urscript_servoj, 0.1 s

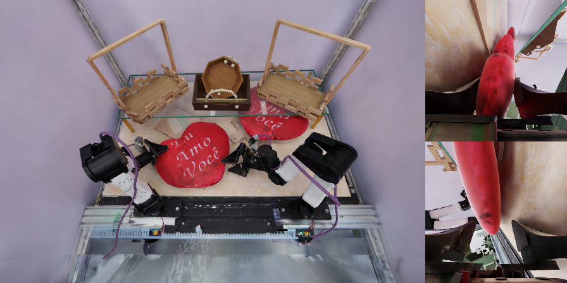R joints 44 101 16 62 -22 77, 187 5 59, 35 86 -37, -11 -36 -93, 88. L joints 37 100 17 26 75 -34, 251 286 56, 69 -69 -23, 16 -16 97, 73. Camera -135 38 863, 48 4 -88, 2 -100 -4
servoj([0.7708, 1.7688, 0.2765, 1.0831, -0.3810, 1.3523]) # right
rq_move(4) # right
servoj([0.6497, 1.7369, 0.3047, 0.4456, 1.3157, -0.5988]) # left
rq_move(47) # left

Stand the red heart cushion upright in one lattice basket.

servoj([0.6323, 1.8439, 0.4994, 0.8037, -0.8102, 1.1165]) # right
rq_move(0) # right
servoj([0.6497, 1.7371, 0.3040, 0.4473, 1.3157, -0.6000]) # left
rq_move(162) # left
